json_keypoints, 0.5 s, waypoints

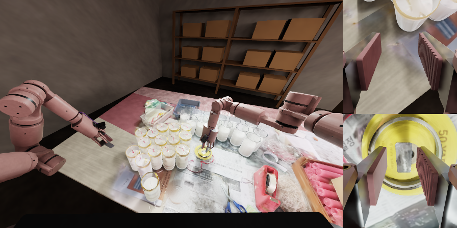R 534 -222 61, -3 2 -100, 81 59 -1, 27. L 432 302 249, 18 -30 -94, -86 -50 -1, 35. Base. Camera 53 2 703, 80 0 -60, -1 -100 0
{"right": {"points": [536.7, -224.0, 180.4, 514.6, -235.9, 60.7, 552.8, -208.0, 60.3]}, "left": {"points": [410.5, 337.5, 361.3, 408.5, 288.2, 248.5, 455.8, 315.7, 248.9]}, "base": [0.0, 0.0, 0.000]}

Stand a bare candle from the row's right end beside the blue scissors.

{"right": {"points": [497.9, -203.8, 183.9, 462.0, -196.1, 67.3, 505.7, -179.8, 64.3]}, "left": {"points": [410.7, 337.4, 361.3, 408.0, 287.8, 248.6, 456.4, 316.1, 248.9]}, "base": [0.0, -0.1, 0.000]}
